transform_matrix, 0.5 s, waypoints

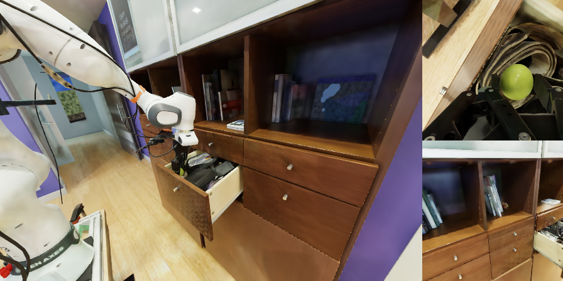R 436 20 -167, -17 16 -97, 75 66 -2, 46. Camera 237 -523 188, 55 75 -36, 79 -61 -8
matrix: -0.636 0.753 -0.166 0.436 0.738 0.657 0.155 0.020 0.226 -0.024 -0.974 -0.167; gripper: 0.046

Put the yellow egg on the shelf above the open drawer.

matrix: -0.639 0.753 -0.158 0.434 0.736 0.658 0.159 0.021 0.224 -0.015 -0.975 -0.167
